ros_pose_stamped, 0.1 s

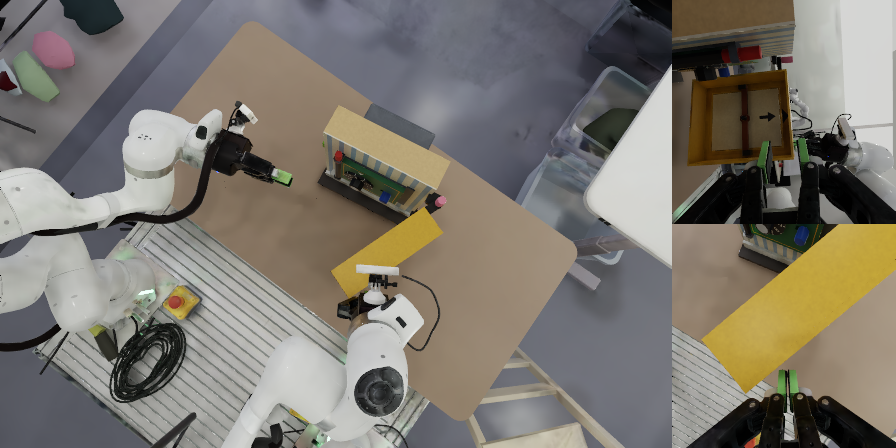R 378 -179 320, 29 18 -94, 54 -84 0, 0. L 477 114 328, 27 -96 -2, 0 -2 100, 27. Camera 361 -111 1267, 11 8 -99, 59 -81 0
right_pose: {position: {x: 0.3782, y: -0.1785, z: 0.3198}, orientation: {x: -0.944, y: -0.279, z: -0.168, w: 0.048}}
right_gripper: {position: 0.0000}
left_pose: {position: {x: 0.4770, y: 0.1142, z: 0.3275}, orientation: {x: 0.707, y: 0.093, z: 0.097, w: 0.694}}
left_gripper: {position: 0.0269}

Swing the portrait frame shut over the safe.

right_pose: {position: {x: 0.3808, y: -0.1465, z: 0.3193}, orientation: {x: -0.939, y: -0.297, z: -0.167, w: 0.050}}
right_gripper: {position: 0.0003}
left_pose: {position: {x: 0.4770, y: 0.1142, z: 0.3274}, orientation: {x: 0.707, y: 0.094, z: 0.098, w: 0.694}}
left_gripper: {position: 0.0268}
